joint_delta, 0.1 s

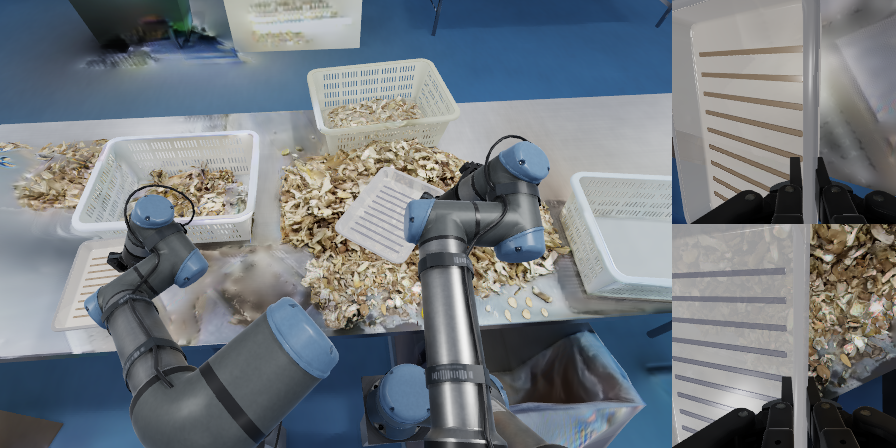R joints -97 -63 -114 -81 111 32, 339 -289 351, 23 33 -92, -56 -72 -40, 10. L joints -50 -73 -134 -43 113 43, 325 453 214, -1 52 -86, 2 -86 -52, 10. Camera -137 -44 1069, 57 -4 -82, -7 -100 0

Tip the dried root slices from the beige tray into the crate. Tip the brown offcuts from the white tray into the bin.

R584496451556513470490 L505439432645511517491
